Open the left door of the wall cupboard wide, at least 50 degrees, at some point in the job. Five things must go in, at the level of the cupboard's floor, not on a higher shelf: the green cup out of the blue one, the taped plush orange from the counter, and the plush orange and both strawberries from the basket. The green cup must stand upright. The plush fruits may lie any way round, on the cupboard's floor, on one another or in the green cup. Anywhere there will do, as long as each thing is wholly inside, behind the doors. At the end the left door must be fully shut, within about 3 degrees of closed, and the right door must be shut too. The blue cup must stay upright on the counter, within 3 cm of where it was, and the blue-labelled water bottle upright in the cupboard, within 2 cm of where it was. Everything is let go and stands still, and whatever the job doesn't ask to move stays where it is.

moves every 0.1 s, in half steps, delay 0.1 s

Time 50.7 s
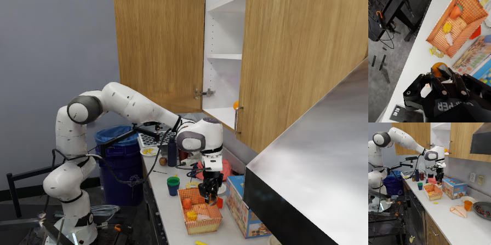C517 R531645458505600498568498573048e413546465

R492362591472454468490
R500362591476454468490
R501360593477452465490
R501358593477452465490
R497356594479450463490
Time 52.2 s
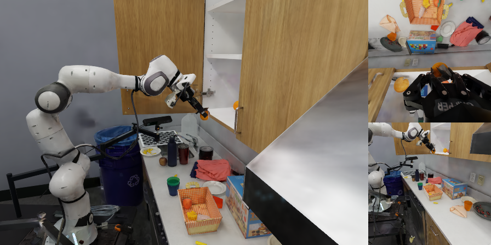C517 R529570522564575516476499597048e378541472

R636464597505476483490
R666492588504486491490
R681506581503490493490
R676516572501494494490
R662520566499498492490
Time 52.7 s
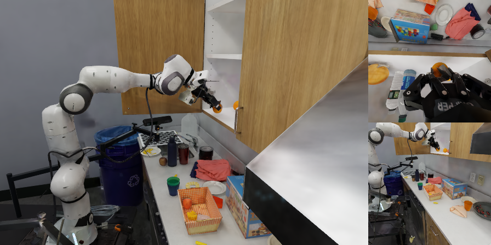C517 R546567535566571527464498593048e395542474

R625522551499500492490
R591522541501502492490
R554504527501502492490
R527498515499502492490
R516498511499502494523
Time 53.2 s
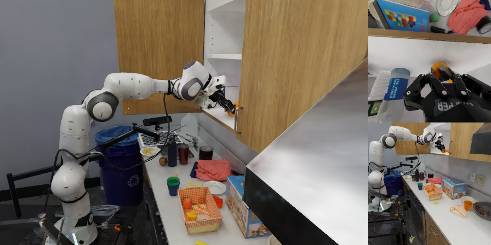C517 R567574543566570528462498592048e417549478

R514498510497502494523
R514498510499502494523
R514496510499502494516
R512492508499502494500
R507488505
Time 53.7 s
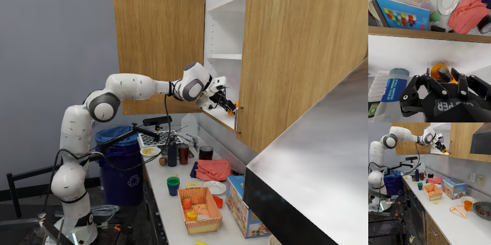C517 R568575544566570528462499592071e418549479

R502490502
R500492498
R500496498
hold
hold
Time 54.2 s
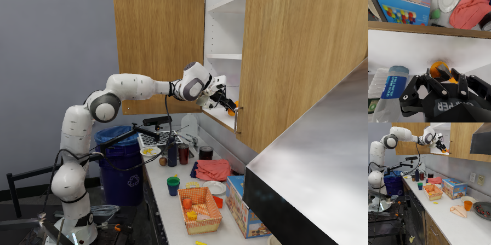C517 R569573545568568527463500593071e419550479

R497502496
R498502498
R498502498
R498502498
R498502498
R497502496
R497502496
R498502498
R498502498
R498502498
R498502498
R498502498
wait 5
R482482491
R467464486
R425450467
R384446452
R340466435
R310488427501498508500
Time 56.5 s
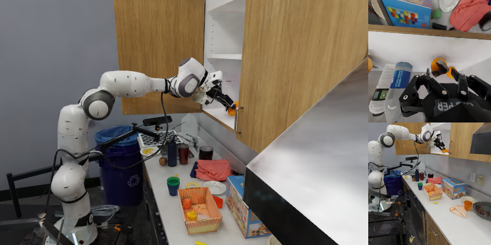C517 R563566542569567527464501593071e411547477

R305540421499492518500
R314582416499488529500
R354630425500482543500
R394660440501478553500
R432676463502470557500
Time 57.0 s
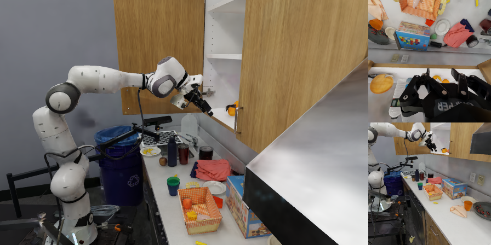C517 R535573529560575527462497592071e385541472

R460680483504466556500
R473678497507462552500
R479676506511460547500
R477676510513458540500
R471672509515458536500
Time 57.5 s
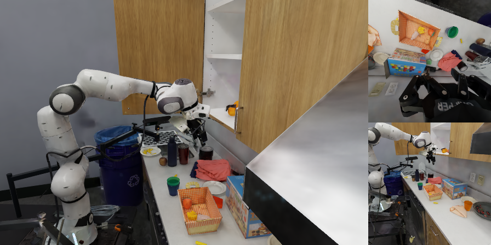C517 R523612519521592533449482584071e392541471

R467670508516458530500
R465666508517460527500
R470664503519458529500
R475666496518458533500
R503662483516454544500
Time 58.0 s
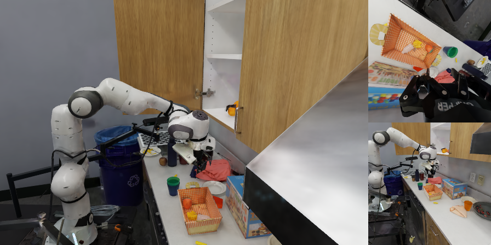C517 R515647516492592538437466569071e410546472

R530658474516450552500
R540652487513456550500
R538654497508460543500
R521628516507472527500
R504594532506480513500
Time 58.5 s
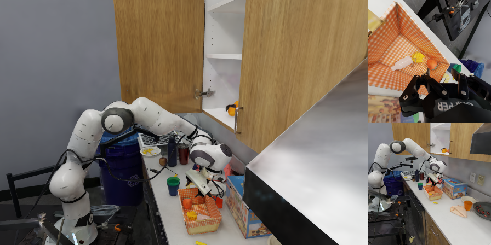C517 R512677511456583535436444553071e437561474

R501542530507488503500
R504502522506490499500
R511484514505492495500
R512482510505492495500
R508486509505492495500
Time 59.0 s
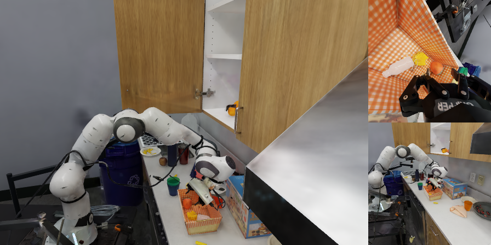C517 R512687513450580535438440550071e445569475

R506488509504492497500
R504490509504494497500
R501492508
R499496504
hold
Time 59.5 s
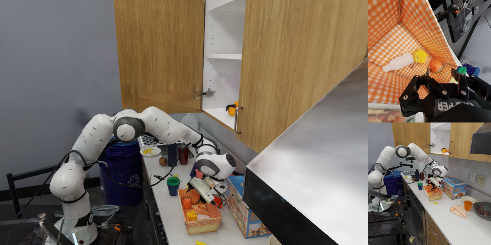C517 R513686515451580534435440547071e445569476

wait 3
R497520507497500496500
R494540513495498493500
R480568524494498491500
R465594533494498491500
R461594529495500495500
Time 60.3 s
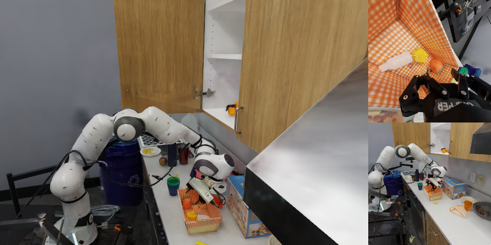C517 R512688516452581533434441546071e445569477

R464584525
R480556516
R494534509
R503518506
R505514503
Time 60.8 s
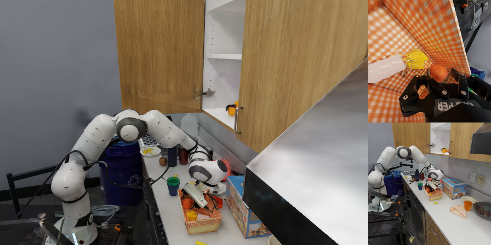C517 R506700520452582530433443547071e445571479

R505514503
R505512503
R503512504501502496460
R499508506502502498460
R499506506502502500460
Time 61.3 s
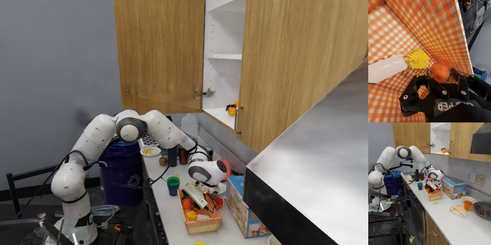C517 R506701520453583530432444547062e446571479

R499502504502502500460
R500500502502502500460
R500500502502502500460
R500498502502502502460
hold
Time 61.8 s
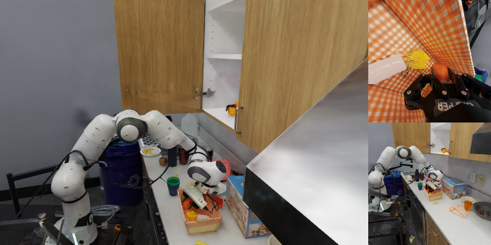C517 R506702520454583531432445548045e445571479

hold
hold
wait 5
R509480494
R520460486
R540420474
